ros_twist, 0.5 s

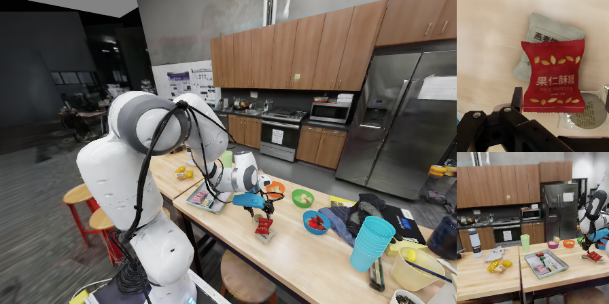R 392 -161 81, 0 -28 -96, -3 96 -28, 80. Camera -127 -335 701, 75 49 -44, 52 -85 -5

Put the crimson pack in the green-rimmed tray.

twist: {linear: {x: 0.000, y: -0.024, z: -0.076}, angular: {x: 0.01, y: 0.00, z: 0.00}}
gripper: {position: 0.080}
